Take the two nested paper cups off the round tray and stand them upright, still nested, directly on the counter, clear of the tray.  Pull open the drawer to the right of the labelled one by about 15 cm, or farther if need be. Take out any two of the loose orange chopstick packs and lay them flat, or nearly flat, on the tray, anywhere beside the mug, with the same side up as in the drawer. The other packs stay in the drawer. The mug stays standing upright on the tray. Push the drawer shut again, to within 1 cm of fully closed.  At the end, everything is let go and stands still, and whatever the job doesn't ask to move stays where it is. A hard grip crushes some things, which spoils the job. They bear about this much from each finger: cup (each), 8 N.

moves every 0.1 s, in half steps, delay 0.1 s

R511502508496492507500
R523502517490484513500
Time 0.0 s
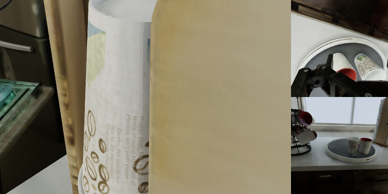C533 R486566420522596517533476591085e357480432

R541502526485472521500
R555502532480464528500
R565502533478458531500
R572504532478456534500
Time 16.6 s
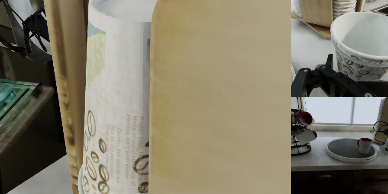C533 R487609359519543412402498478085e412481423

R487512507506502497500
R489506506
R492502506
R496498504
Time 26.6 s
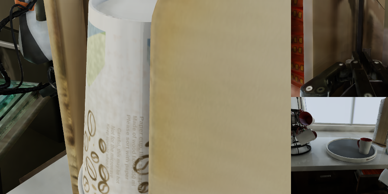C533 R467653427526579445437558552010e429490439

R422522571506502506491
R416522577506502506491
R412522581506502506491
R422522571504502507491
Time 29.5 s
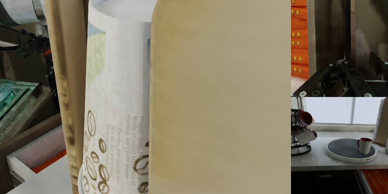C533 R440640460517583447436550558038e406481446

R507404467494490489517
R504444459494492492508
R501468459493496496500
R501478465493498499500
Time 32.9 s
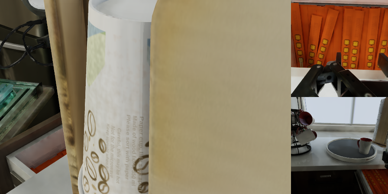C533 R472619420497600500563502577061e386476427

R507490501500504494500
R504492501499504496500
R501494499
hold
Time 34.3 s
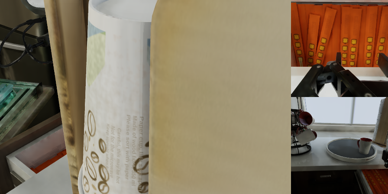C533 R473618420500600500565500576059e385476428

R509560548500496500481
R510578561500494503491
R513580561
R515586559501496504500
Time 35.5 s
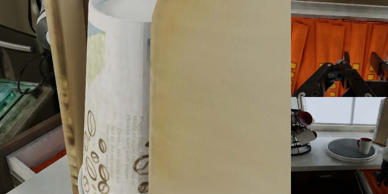C533 R474644436501600500561499579038e416482429

R514552500
R513548498
R511542497
R511538494
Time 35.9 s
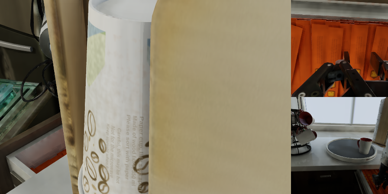C533 R475649437501600500562499579038e423485429

R511536494
R511530494
R510530496
R510528496
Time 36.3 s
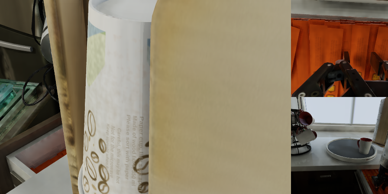C533 R475652437501600501562499579038e426487429

R508526494
R508526494
R508524494
R508520494
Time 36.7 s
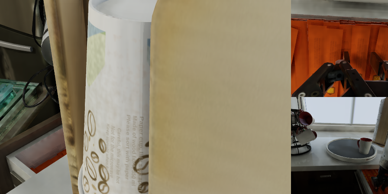C533 R475653437501600501562499579038e428488429

R508518494
R508518494
R508516494
R507516496
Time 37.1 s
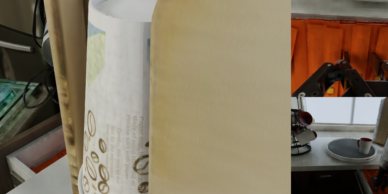C533 R475654437501600500562499579038e429489429

R506512497
R503508497
hold
R500500500
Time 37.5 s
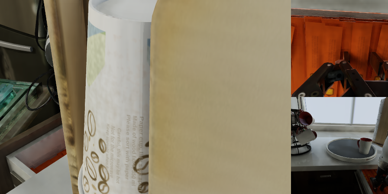C533 R476655437500600500561500579038e430490430

hold
hold
hold
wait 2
R497500500500500500463
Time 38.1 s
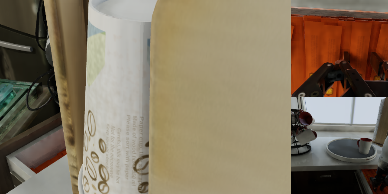C533 R476655437500600500561500579038e431490430

R497500500500500500463
R496498501500500500466
R500500500500500500476
R500500500500500500481
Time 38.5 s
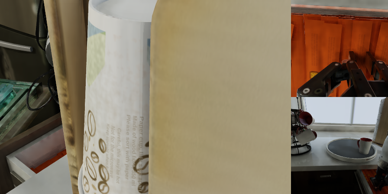C533 R477655436501600500562500579020e430490430

R500500500500500500481
R500500500500500500481
R500474500501500501490
R500448500503498506490
R499420501509498511490
R499394499514498517490
R492374503521498524490
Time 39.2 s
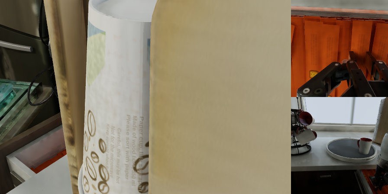C533 R477652437496600502562501578020e427488428

R482362507529496531490
R466382531524494524490
R455408557519494515490
R441432574513494507490
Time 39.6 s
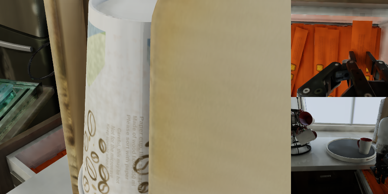C533 R476636439483598513563501578020e414481427

R445454564507494504490
R438460563506496503490
R434460561
R429458570504498501490
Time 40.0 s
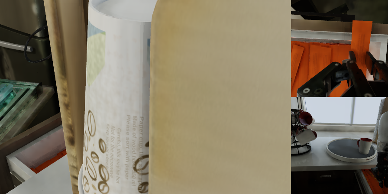C533 R471631449479596516562500579020e407479431

R440460556
R445438564
R450416574501502499490
R475382574
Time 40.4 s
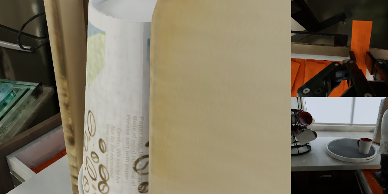C533 R465626460477596518560500580020e400477434

R499358564497502494490
R522342555496502493490
R534336551497502492490
R522382532497502494490
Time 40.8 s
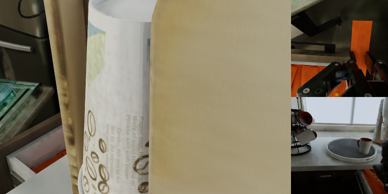C533 R466609470478596518561499579020e386476436

R507430515
R492470503
R487492499
R487494499
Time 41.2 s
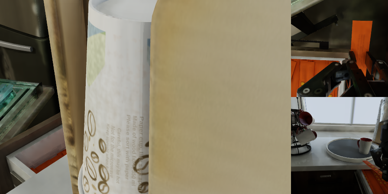C533 R469597473481597517562498579020e379476437

R487494499
R490494499
R494494497
R496494496
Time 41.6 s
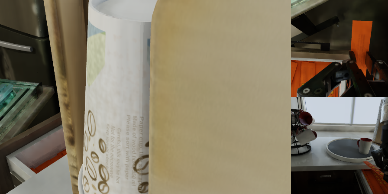C533 R468597474480596517561499579020e379476437

R499496496
R499498496
hold
hold
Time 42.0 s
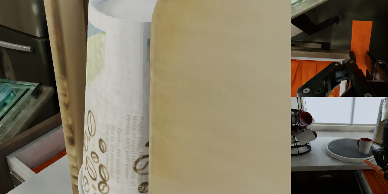C533 R468596473480597516561499579020e378476438

R497504500
R497504500
hold
hold
hold
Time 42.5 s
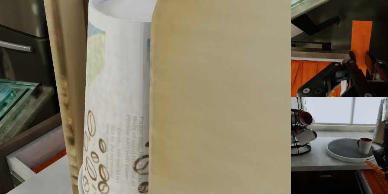C533 R468597473480597516562500579020e378476438

hold
R530500490497496494490
R555502478494494492490
R580504464491492486490
R597506461491492486490
R606508464490490487490
R609514466491490489490
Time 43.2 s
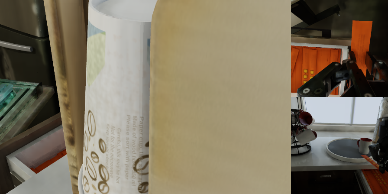C533 R476596467487599511560499580020e380476438

R611516466493490490490
R611518469494492492490
R613522468496492493490
R614524466496494493490
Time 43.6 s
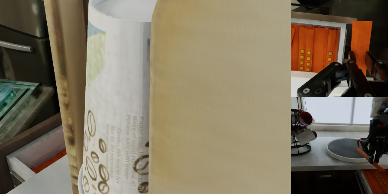C533 R489597461493600505557500582020e389476436

R614526466496494496490
R613528465
R616532465499498499490
R614534464
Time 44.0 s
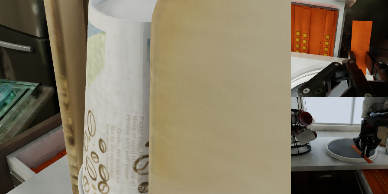C533 R501598455496600502555500584020e399477434

R616536462500500497490
R616538462
R616538462499498499490
R616540462
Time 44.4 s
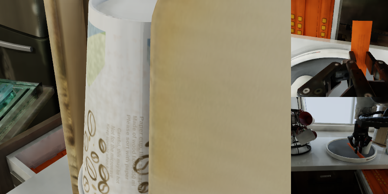C533 R515600449498600501554500584020e411480430

R616540459499498499490
R613542459
R611544458
R611544455497498500490
